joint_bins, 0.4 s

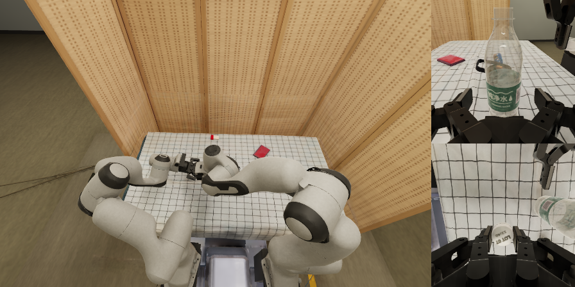R joints -2 4 50 -135 -4 138 -86, 341 118 179, 0 0 -100, 100 1 0, 29. L joints 76 51 -55 -129 -32 121 93, 460 188 117, -3 -97 -26, -100 3 0, 85. Camera -127 75 1153, 62 4 -79, 7 -100 0

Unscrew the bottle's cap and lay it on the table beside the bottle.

139 157 114 125 91 149 154 0 133 123 130 134 131 115 126 255
